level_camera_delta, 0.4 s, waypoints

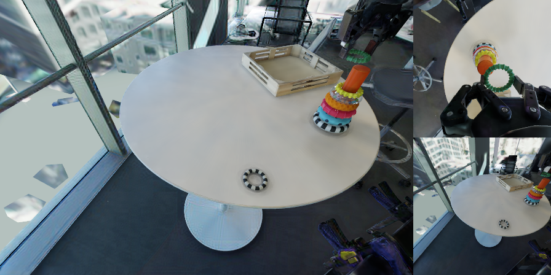R 376 218 496, 1 100 1, -99 1 -13, 63. Camera 443, 0 73 69, 100 -1 0

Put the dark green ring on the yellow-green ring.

R525506490498497501460
